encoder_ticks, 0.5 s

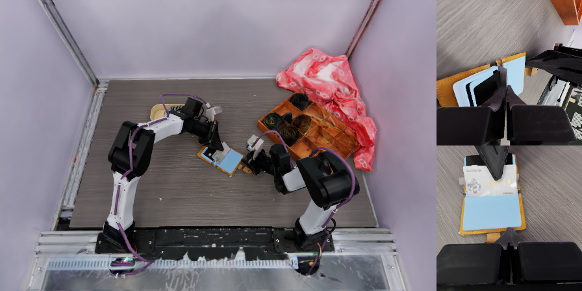R joints 18 98 20 53 -31 -15, 307 -117 19, 56 74 -38, 80 -60 1, 0. L joints -28 129 89 -21 47 -16, 356 -28 36, -4 -80 -60, -39 -54 75, 0. Camera -158 -29 966, 49 1 -87, -1 -100 -2
2258,3165,2272,2646,1692,1880,0,1732,3511,3057,1806,2578,1867,0

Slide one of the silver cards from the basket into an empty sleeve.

2260,3158,2277,2620,1694,1880,0,1735,3522,3008,1907,2632,1786,0
